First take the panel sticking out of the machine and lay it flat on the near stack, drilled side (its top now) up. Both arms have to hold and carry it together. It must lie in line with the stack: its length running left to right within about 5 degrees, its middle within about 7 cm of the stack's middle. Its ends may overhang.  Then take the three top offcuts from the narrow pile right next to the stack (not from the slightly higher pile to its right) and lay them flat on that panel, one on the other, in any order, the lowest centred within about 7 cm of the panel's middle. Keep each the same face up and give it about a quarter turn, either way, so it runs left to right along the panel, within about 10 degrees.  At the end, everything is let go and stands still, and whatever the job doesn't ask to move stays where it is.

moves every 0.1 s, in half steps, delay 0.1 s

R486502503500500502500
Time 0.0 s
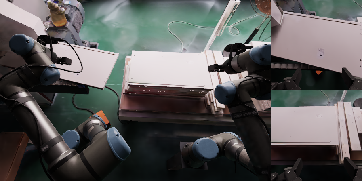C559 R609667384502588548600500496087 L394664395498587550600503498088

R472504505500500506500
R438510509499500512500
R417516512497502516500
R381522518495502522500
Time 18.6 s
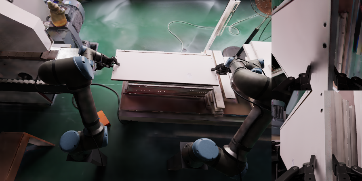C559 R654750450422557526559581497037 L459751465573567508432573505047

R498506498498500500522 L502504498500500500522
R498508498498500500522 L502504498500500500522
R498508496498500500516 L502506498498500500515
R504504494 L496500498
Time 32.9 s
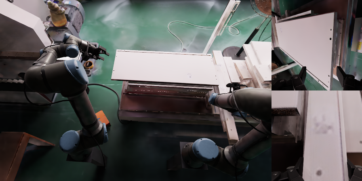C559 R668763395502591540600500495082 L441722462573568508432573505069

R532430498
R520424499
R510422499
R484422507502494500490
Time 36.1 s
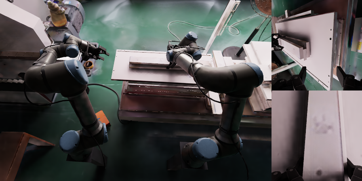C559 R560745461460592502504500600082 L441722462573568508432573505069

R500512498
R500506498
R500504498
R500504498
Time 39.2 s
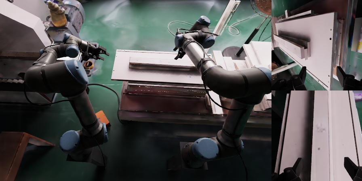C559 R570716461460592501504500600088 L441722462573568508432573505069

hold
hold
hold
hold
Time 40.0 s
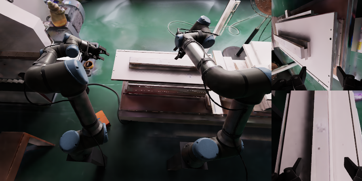C559 R570716461460592501504500600088 L441722462573568508432573505069

hold
hold
hold
hold
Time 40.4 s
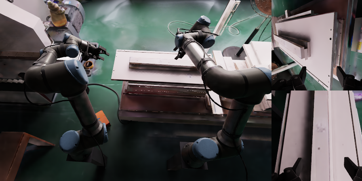C559 R570716461460592501504500600088 L441722462573568508432573505069

done
